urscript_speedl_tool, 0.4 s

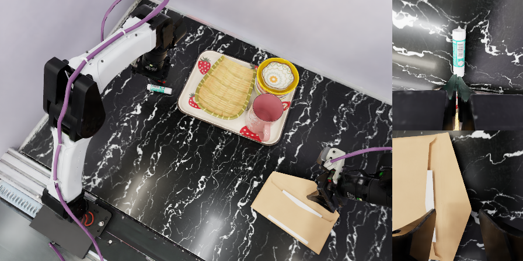R 334 721 71, -59 76 28, 58 16 80, 59. L -115 697 392, -29 95 6, 22 1 97, 0. Camera 766, 0 95 31, 100 0 0

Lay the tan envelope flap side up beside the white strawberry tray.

speedl(in_tool([-0.001, 0.002, 0.004, 0.00, 0.00, 0.00]), a=5) # right
rq_move(78) # right
speedl(in_tool([0.000, 0.000, 0.000, 0.00, 0.00, 0.00]), a=5) # left
rq_move(255) # left
